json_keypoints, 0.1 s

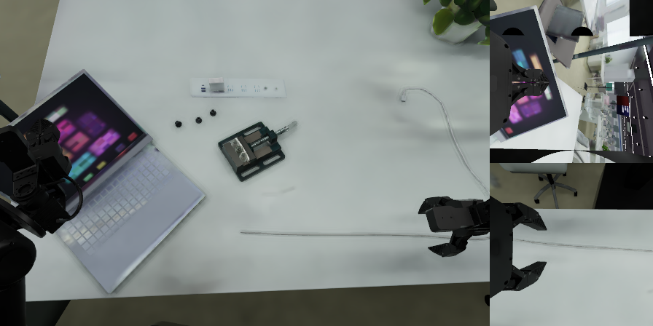R 536 -469 46, -1 1 -100, 97 25 -1, 87. L 550 495 187, 71 54 -45, 61 -79 -1, 0. Camera 277 39 852, 39 0 -92, 18 -98 8
{"right": {"points": [537.5, -471.0, 165.7, 484.6, -483.0, 46.2, 587.6, -455.9, 45.3]}, "left": {"points": [464.6, 429.5, 240.4, 555.8, 486.9, 186.6, 543.6, 502.8, 186.7]}}

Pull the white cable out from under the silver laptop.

{"right": {"points": [529.8, -466.9, 201.9, 467.8, -482.5, 82.0, 591.0, -450.1, 81.8]}, "left": {"points": [460.9, 422.8, 250.8, 552.4, 480.6, 198.0, 540.2, 496.4, 198.0]}}
